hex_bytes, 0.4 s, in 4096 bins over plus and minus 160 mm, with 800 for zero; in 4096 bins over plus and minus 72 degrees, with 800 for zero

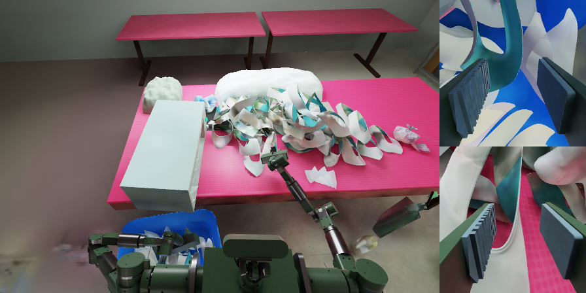R 359 1048 852, 34 52 78, 89 -45 -9, 37. L -171 1252 321, 26 97 4, 93 -26 26, 40. Camera 1132, -1 76 65, 100 1 0

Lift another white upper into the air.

7FC80A90C7F87F57EC94D80080080080080080087D
